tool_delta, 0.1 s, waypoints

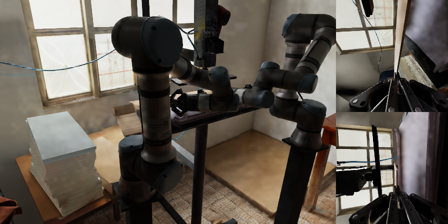R 244 391 1190, -48 20 85, 8 98 -18, 4. L -11 390 1055, -90 15 42, 10 98 -15, 4. Camera 824, 0 38 92, 100 0 0

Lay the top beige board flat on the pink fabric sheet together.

R517500502503501500496 L514501491501501499496
